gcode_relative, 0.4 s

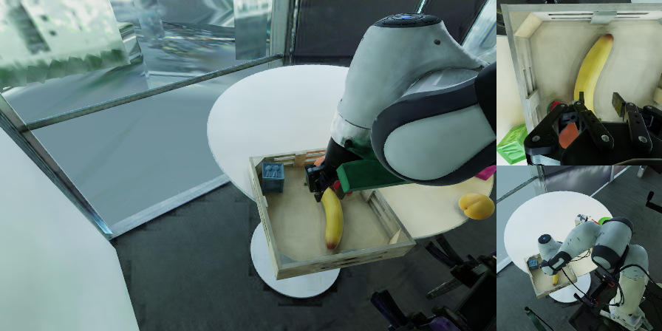R 491 128 73, 1 1 -100, 41 91 2, 49. Camera 315 453 503, 59 -37 -72, -53 -85 0

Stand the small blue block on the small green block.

G91 G1 X53.5 Y23.1 Z6.4 A0.1 B-0.1 C28.7 S80.5
